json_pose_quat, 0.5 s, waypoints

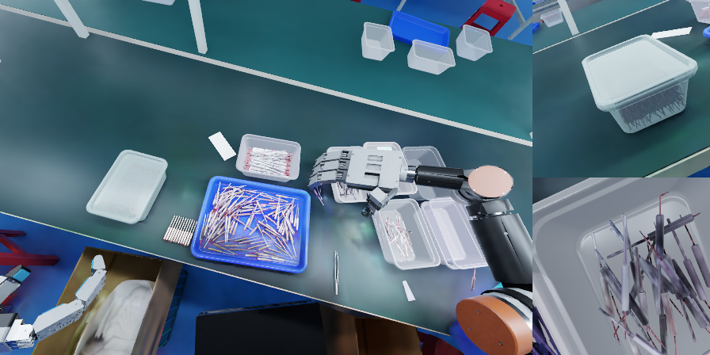R 533 -271 55, -10 -37 -92, -84 -46 28, 135, tips -102 -36 149, -160 -196 130, -131 -213 128, -102 -231 126. L 391 472 107, 94 -1 -35, -1 -100 1, 107, tips -104 45 145, -136 173 142, -106 187 141, -75 199 139. Camera 348 62 631, 41 -12 -90, -9 -99 10
{"right": {"position": [0.533, -0.271, 0.055], "rotation": [0.191, 0.854, -0.481, 0.047], "gripper": 0.135, "thumb": [-0.102, -0.036, 0.149], "index": [-0.160, -0.196, 0.130], "middle": [-0.131, -0.213, 0.128], "ring": [-0.102, -0.231, 0.126]}, "left": {"position": [0.391, 0.472, 0.107], "rotation": [0.007, 0.822, -0.002, 0.569], "gripper": 0.107, "thumb": [-0.104, 0.045, 0.145], "index": [-0.136, 0.173, 0.142], "middle": [-0.106, 0.187, 0.141], "ring": [-0.075, 0.199, 0.139]}}

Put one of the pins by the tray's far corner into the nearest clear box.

{"right": {"position": [0.532, -0.270, 0.051], "rotation": [0.192, 0.855, -0.480, 0.046], "gripper": 0.139, "thumb": [-0.101, -0.037, 0.149], "index": [-0.160, -0.195, 0.131], "middle": [-0.130, -0.213, 0.129], "ring": [-0.101, -0.231, 0.127]}, "left": {"position": [0.391, 0.472, 0.106], "gripper": 0.109, "thumb": [-0.103, 0.046, 0.145]}}
